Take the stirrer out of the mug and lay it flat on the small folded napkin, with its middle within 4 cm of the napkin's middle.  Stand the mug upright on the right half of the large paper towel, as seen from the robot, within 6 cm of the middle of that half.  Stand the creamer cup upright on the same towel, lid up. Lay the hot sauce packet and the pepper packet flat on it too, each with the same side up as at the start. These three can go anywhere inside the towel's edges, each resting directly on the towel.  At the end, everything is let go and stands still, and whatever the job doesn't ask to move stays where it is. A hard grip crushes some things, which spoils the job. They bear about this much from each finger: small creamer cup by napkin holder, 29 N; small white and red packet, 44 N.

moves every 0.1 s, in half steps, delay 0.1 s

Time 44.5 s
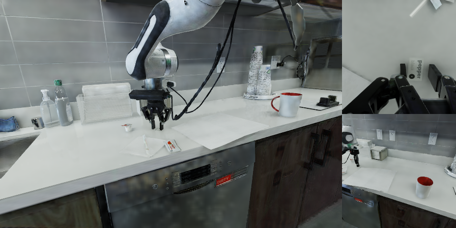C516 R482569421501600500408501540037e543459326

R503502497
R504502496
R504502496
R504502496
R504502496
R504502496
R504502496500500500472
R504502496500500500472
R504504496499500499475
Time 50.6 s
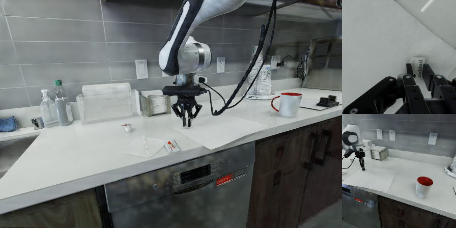C516 R515566420503600500409502542021e555445321

R499506499499496504490
R497508500499496504490
R497506500499496504490
R494504500499496504490
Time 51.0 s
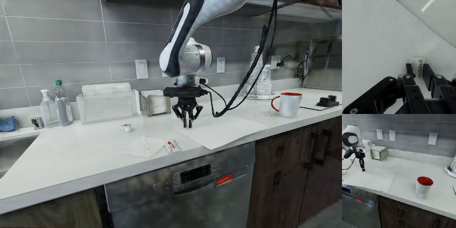C516 R516567419503600500409503542021e555445321

R494502500499496504490
R493502501499494504490
R493502501500494506515
R493502501499496504515
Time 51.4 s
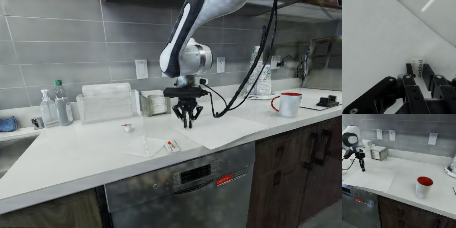C516 R516568419503600500409503541021e555445321

R494502500499496504515
R496500501499498504507
hold
hold
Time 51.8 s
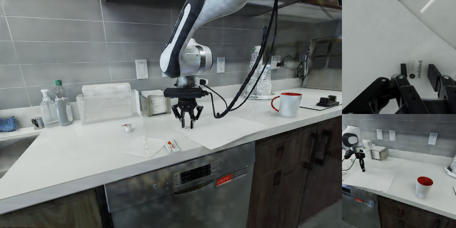C516 R515568419502600500408502540036e556445322

hold
R497498500
R497498500
hold
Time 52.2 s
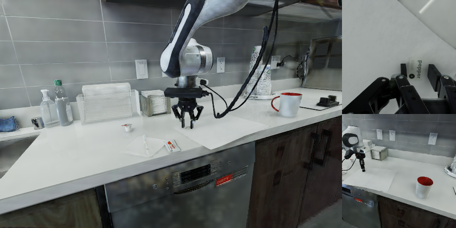C516 R515568419501600500408501540036e556445322

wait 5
R500482497
R500464497
R490448470500488500519
R484438442499476499519
R478448411497464497516
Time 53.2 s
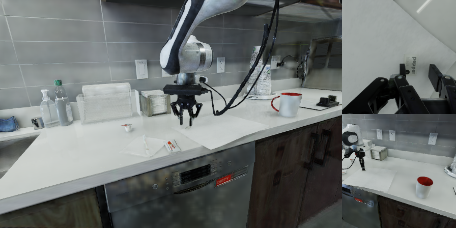C516 R513564420499600501407499538043e557443321

R477464391497460494507
R487482398497464494500
R490490398497462494500
R492494400500460494500
